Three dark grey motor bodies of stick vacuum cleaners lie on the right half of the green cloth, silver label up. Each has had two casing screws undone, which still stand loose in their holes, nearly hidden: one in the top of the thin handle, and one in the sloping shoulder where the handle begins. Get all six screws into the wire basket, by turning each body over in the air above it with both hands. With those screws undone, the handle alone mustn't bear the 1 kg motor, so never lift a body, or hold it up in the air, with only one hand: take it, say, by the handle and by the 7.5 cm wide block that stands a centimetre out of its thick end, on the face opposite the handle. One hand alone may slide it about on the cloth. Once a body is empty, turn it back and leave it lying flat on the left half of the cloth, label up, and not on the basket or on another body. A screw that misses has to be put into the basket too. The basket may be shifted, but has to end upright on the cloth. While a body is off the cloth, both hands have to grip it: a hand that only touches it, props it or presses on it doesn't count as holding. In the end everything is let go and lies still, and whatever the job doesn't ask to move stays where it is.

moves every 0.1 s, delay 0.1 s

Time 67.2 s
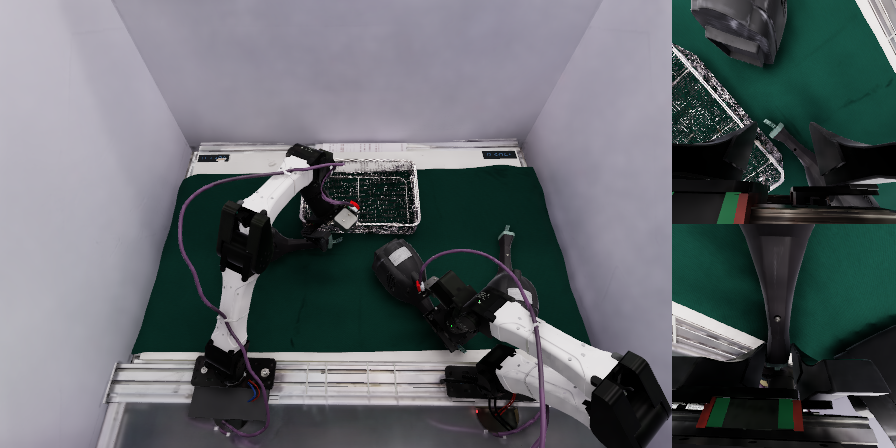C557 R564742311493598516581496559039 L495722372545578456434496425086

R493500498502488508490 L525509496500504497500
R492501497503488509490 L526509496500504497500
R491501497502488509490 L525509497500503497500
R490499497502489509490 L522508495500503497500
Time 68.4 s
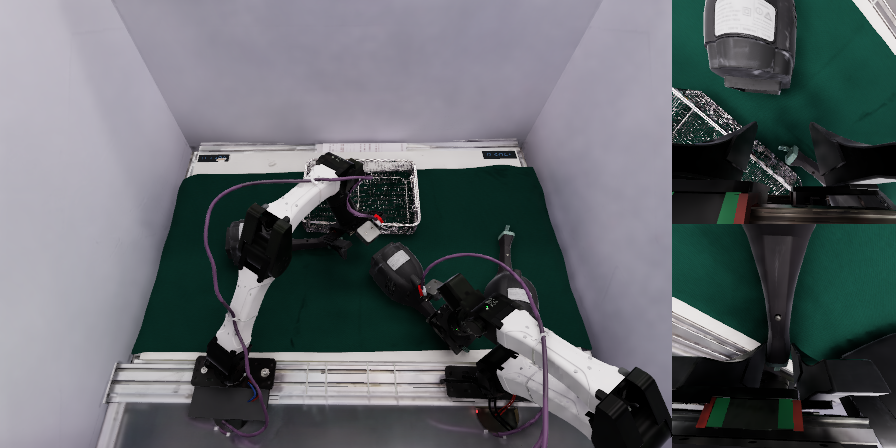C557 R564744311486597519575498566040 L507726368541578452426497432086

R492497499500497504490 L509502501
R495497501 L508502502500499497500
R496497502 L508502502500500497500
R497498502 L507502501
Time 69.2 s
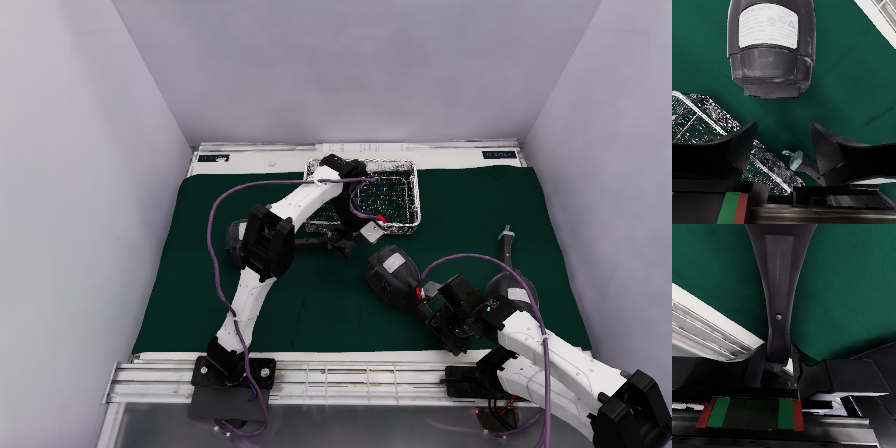C557 R563744310483597517573501569039 L510727368543577452426499432086

R498498503
R498499503
R498498503
R499499503
R499499503
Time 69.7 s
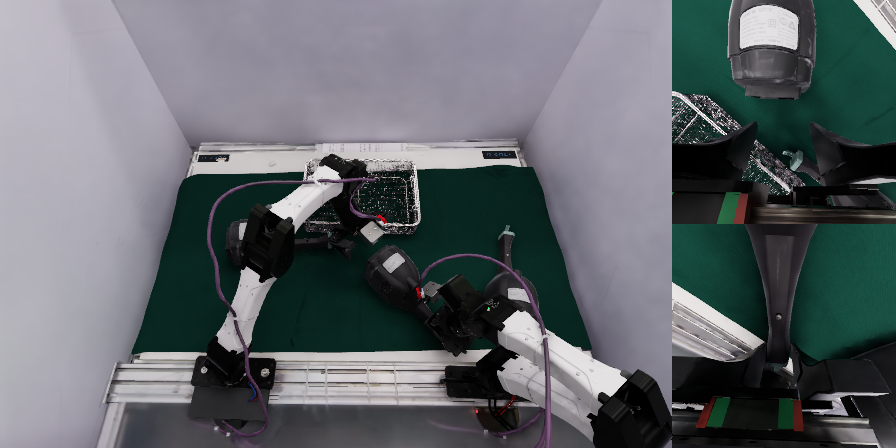C557 R562744310483597517573501568039 L510727368543577452426499432086

R499499503 L507505496
R499499503 L514510493499501500500
R499499503 L520514489
R499499503 L520517487498501501500
R499499503 L517516489
R499499503 L509513493
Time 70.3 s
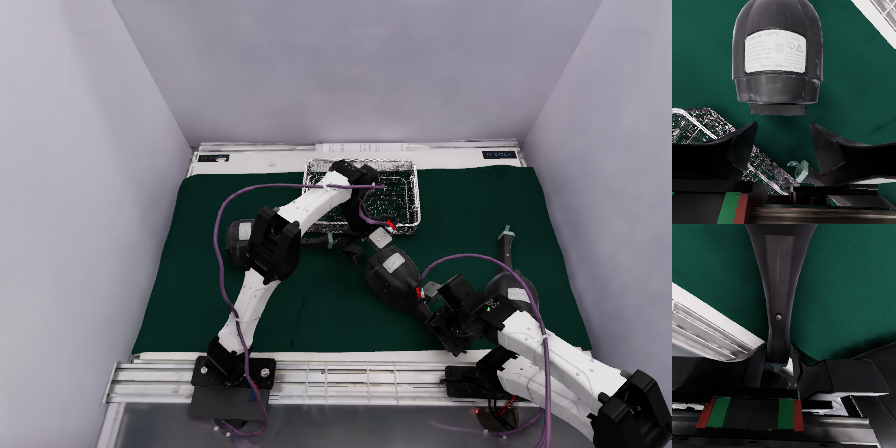C557 R562744310483597517573501568039 L516730364542577451425499434086

R499498503 L506511494497499501500
R499498503 L504511493497499501500
R499498503 L504512492497500502500
R499499503 L505512491497500501500
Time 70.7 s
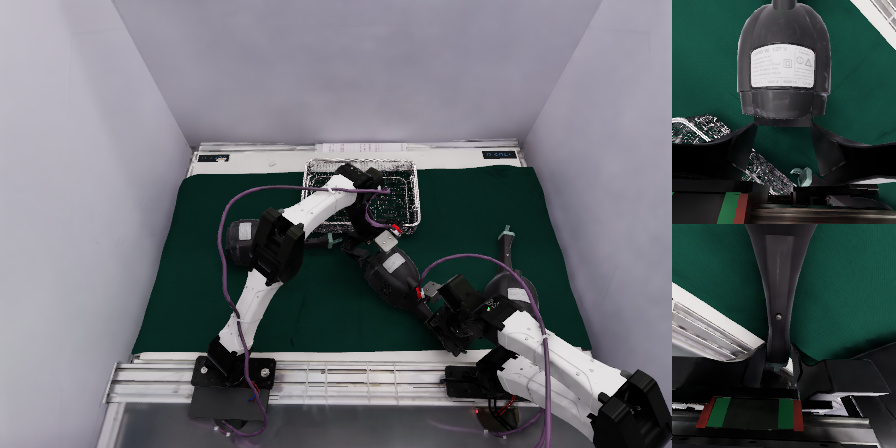C557 R562744310483597517573501568039 L519731364542576451425500434086

R499499502 L504511491497500502500
R499499503 L503511491497499501500
R499498503 L502511491497499502500
R499499502 L501511491497499502500
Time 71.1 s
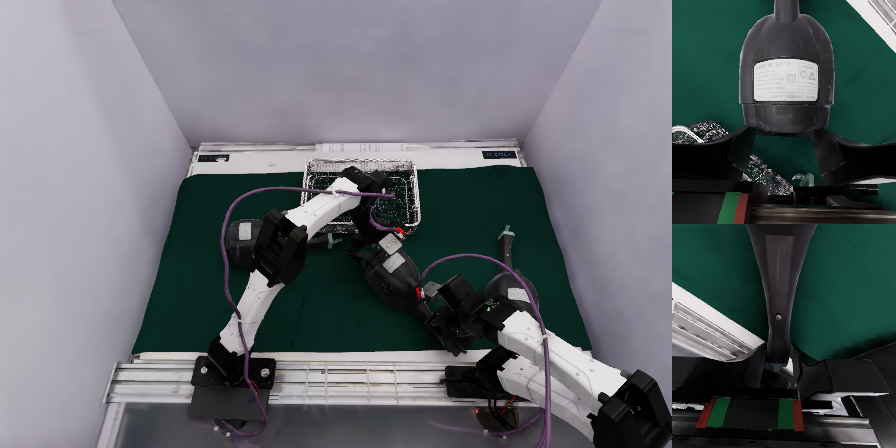C557 R562744310483597517573501568039 L521732362542576451425499434086

R499499503 L500508494
R499499502 L499507495
R499499502 L499507495
R500499502 L498507495
R500499502 L499507495
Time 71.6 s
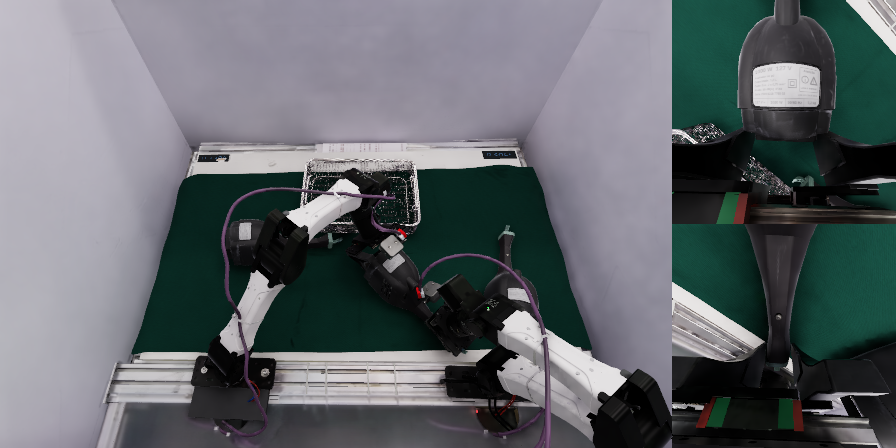C557 R562744310483597517573501568039 L521733362542576451425498434086

R499499502 L499506495
R499499502 L499503495
R500499502 L500502495
R500499502 L500500495
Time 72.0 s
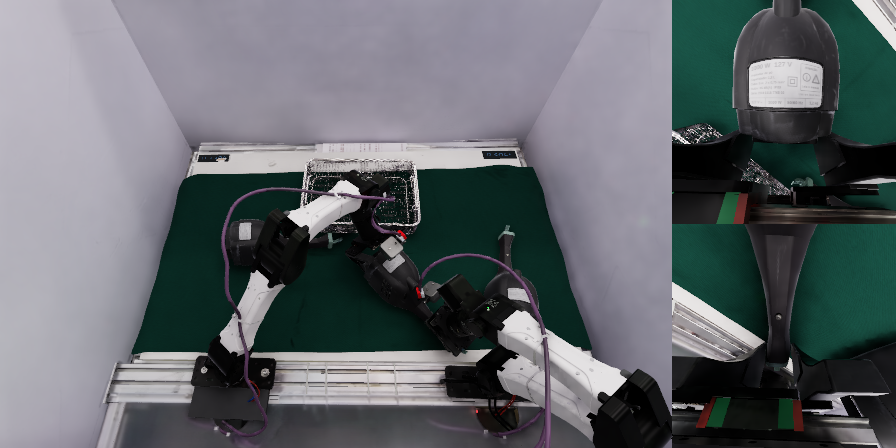C557 R562744310483597517573501568039 L521734361541577451425497434086

R499499502 L501498496
R499499502 L501498496
R500499502 L501498496
R500499502 L501498496
R500499502 L501498496
R499499502 L501498496
R499499502 L501498497
L501498497
L501498497499500499460
L501498497499500499460
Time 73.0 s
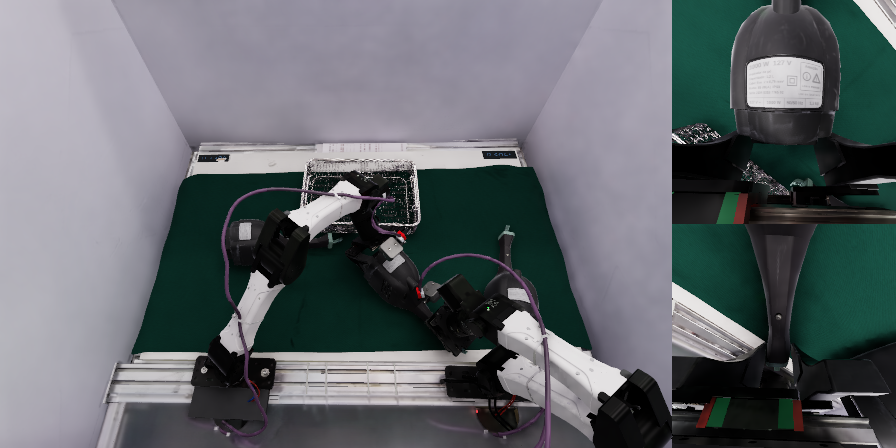C557 R562744310483597517573501568039 L520734361540577450425496434074

R499500502 L503498499500500498460
R499500502 L503498499500500498460
R499500502 L503498499500500498460
R500500502 L503498499500500498460
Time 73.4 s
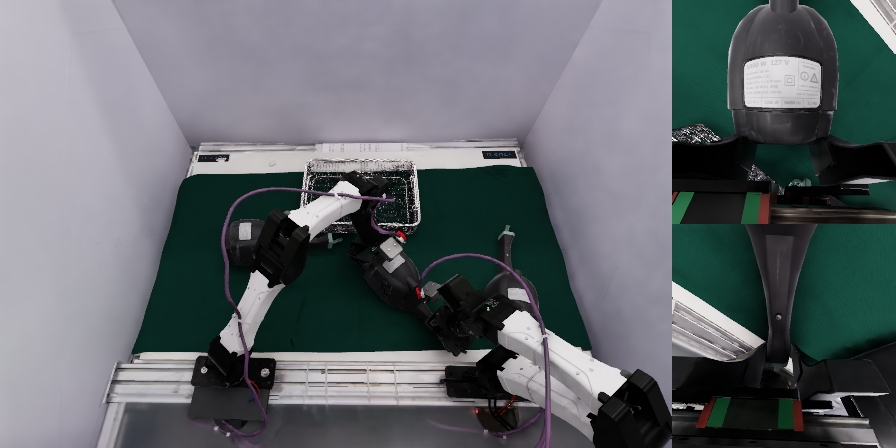C557 R562744310483597517573501568039 L520734361540577450425496434073

R499493508502500499490 L501491501501499497490
R498487513504499498490 L499484502503498496490
R498477524507497496490 L495471509506496494490
R497469534511495495490 L492458516510495493490
R495462548516493494490 L487444525515493491490
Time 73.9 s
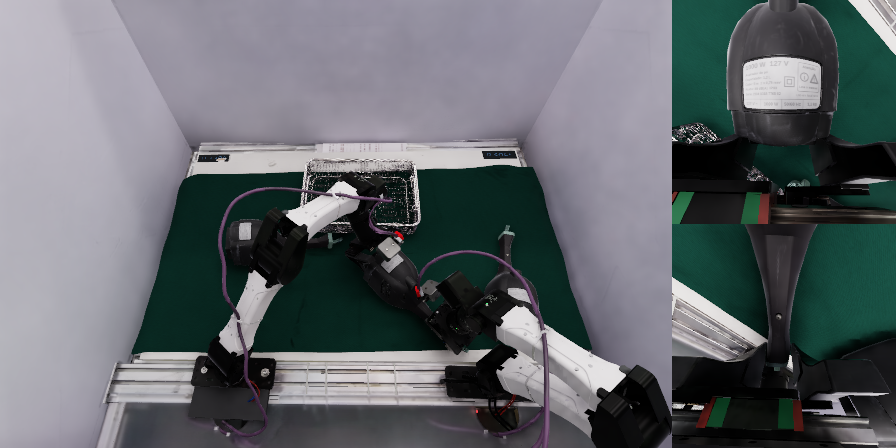C557 R563740311486598514571500570039 L518734361542576450426497433073

R494458561521491493490 L485432533519491488490
R493457572525490492490 L482425539523489486490
R494468558522492494490 L489437531519491488490
R494470560522492493490 L490439532520492487490
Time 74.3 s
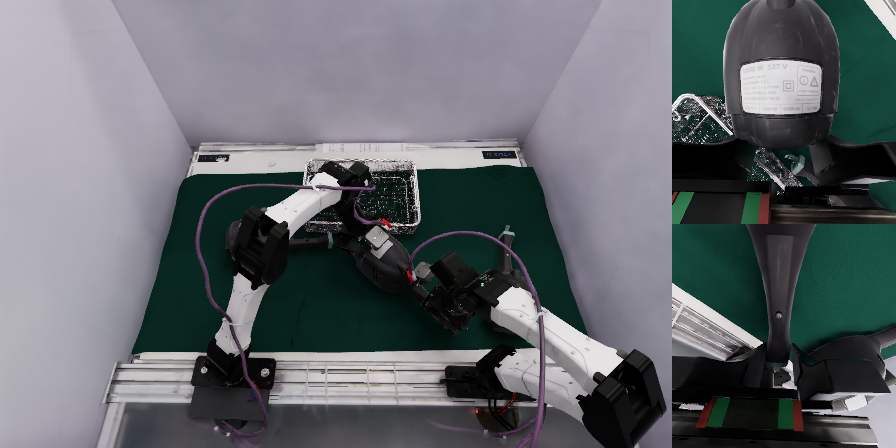C557 R560729324490596525564486576039 L511722369551578464433510427073

R495473558521493493490 L492446531519493487490
R494472563521492492490 L490446533520492486490
R492471565523492493490 L490443534521493486490
R492470566524492493490 L490441534522493486490
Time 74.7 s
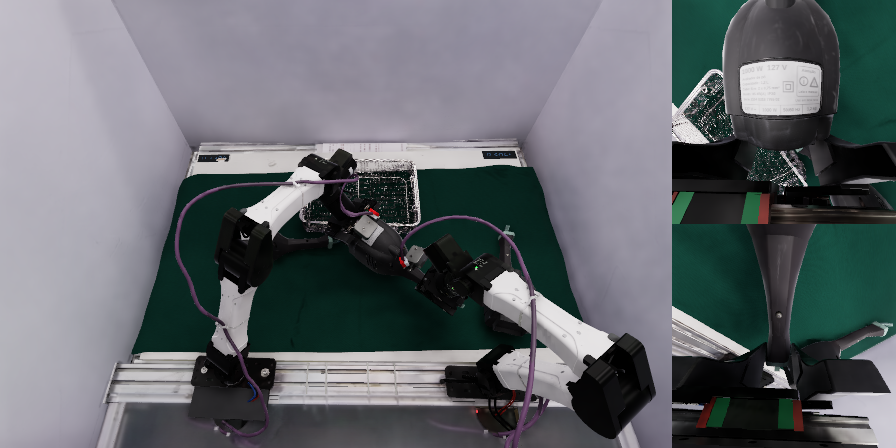C557 R559724335494594534557475578039 L506717376557578476439521424073

R492469566524493493490 L490441534523494486490
R491470564524493493490 L491443533522494486490
R490469565524493493490 L490444534523494486490
R490468566525493493490 L490443534524495485490
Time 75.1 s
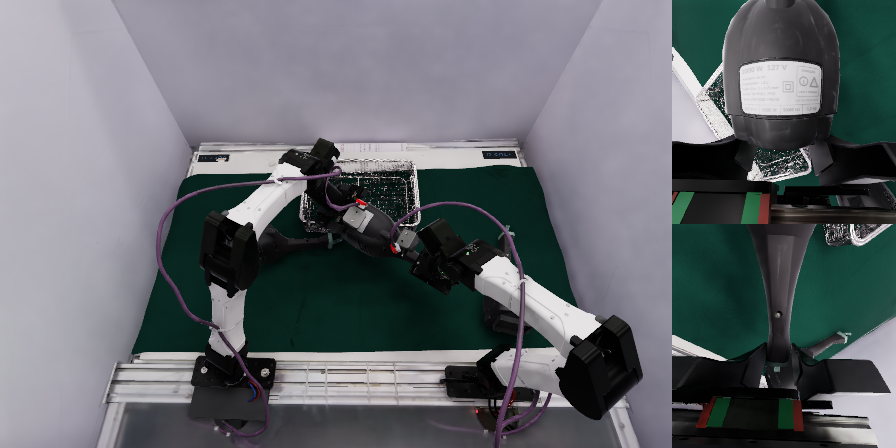C557 R557720348496589545550463578039 L501711384563577489446534423073

R490467566525493493490 L491443533523495485490
R489465567526493493490 L490443534524495485490
R490463568526493493490 L491443534525496485490
R489462566526493493490 L491443533525496486490
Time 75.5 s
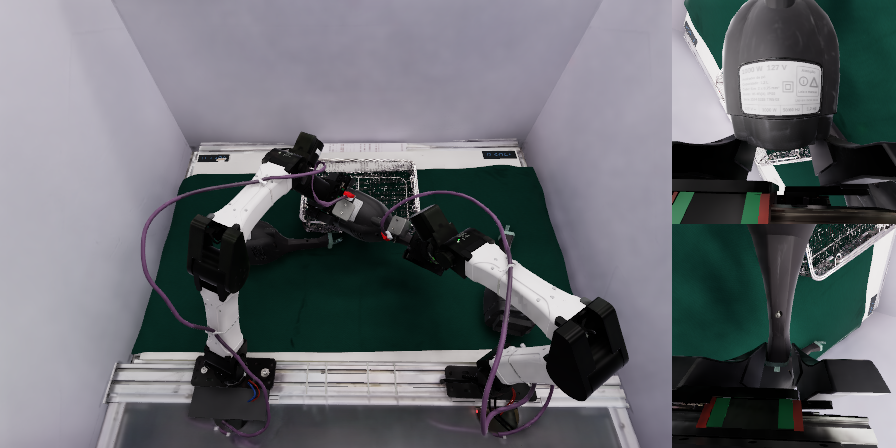C557 R553716363497583555541450577039 L494706393568573505455546424073

R488461567526494492490 L491443534525497485490
R488460567527494492490 L492443535527498485490
R488460565527494492490 L492444534527498485490
R487460566528494493490 L492444534528499485490
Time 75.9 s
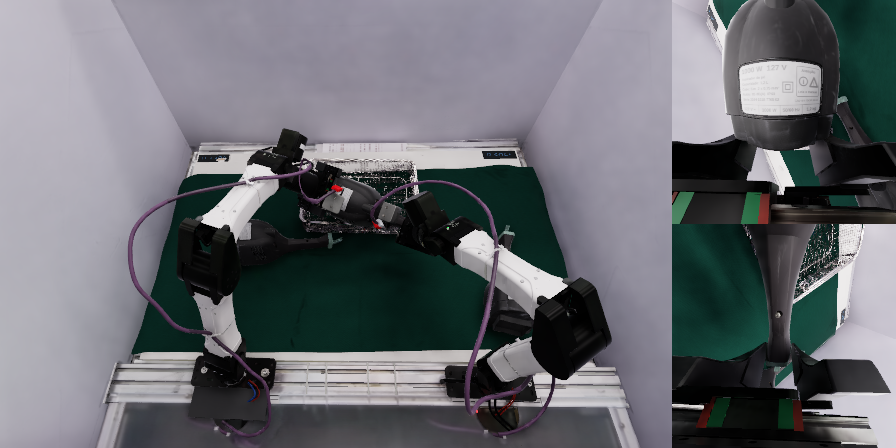C557 R550713375498577563533441573039 L489704400571569516462556427073

R487458566529495493490 L493443535529499485490
R486456565529495493490 L493442535529500486490
R485455566530495493490 L492442536530500486490
R484453566531495492490 L492441536532500486490
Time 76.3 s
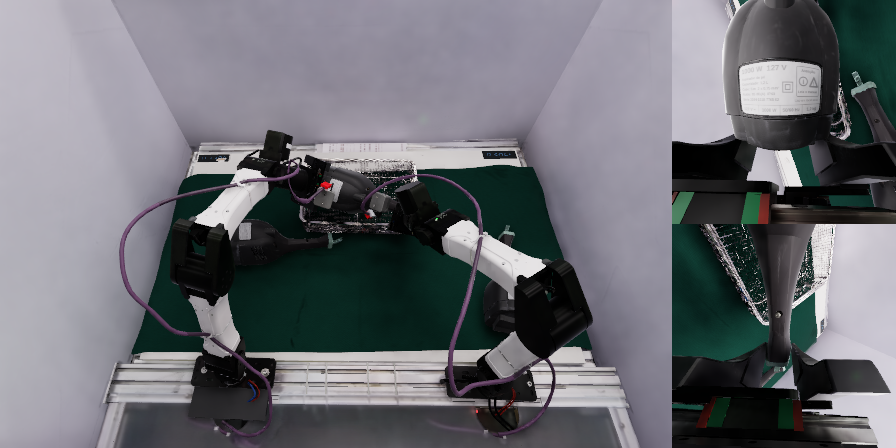C557 R546712390498568573524429566039 L483704410573561530471568433073

R485453564531495492490 L493442535532501486490
R484452563533495492490 L492442535533501486490
R483450563535496492490 L493440536535502486490
R486449556533497493490 L496440532534503487490
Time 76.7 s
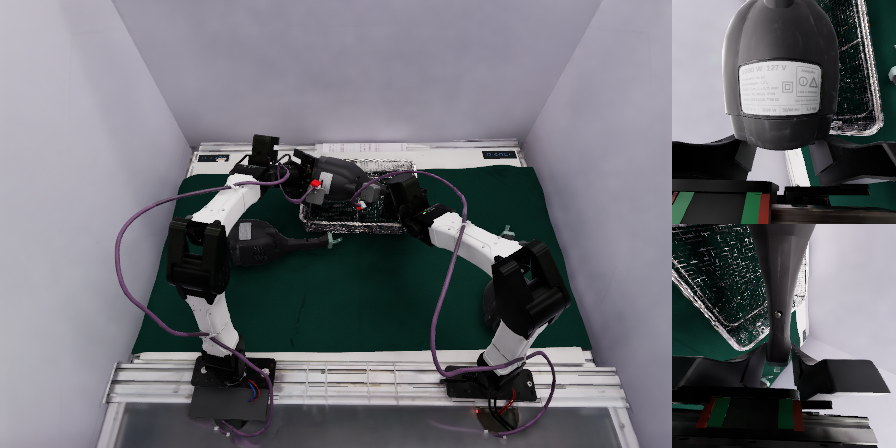C557 R541711402496558582517420557039 L477704418574553542478578441073

R486447555535497492490 L497440531537504486490
R487444553537498492490 L498439531539505486490
R489439550539498491490 L500437530541506486490
R489435546540498492490 L501433529543506487490
